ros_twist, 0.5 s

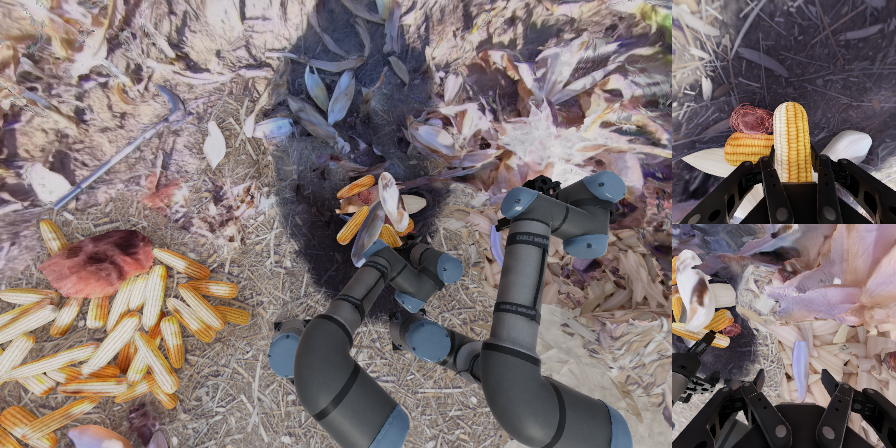R 317 -504 224, -14 13 -98, 0 -99 -14, 87. L 314 -175 53, 35 26 -90, -58 81 0, 52. Camera 214 93 1144, 17 -6 -98, -8 -100 4

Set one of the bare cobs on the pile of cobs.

right_twist: {linear: {x: 0.000, y: 0.000, z: 0.000}, angular: {x: 0.00, y: 0.00, z: 0.00}}
right_gripper: {position: 0.088}
left_twist: {linear: {x: -0.022, y: -0.009, z: 0.055}, angular: {x: 0.00, y: 0.00, z: 0.00}}
left_gripper: {position: 0.012}
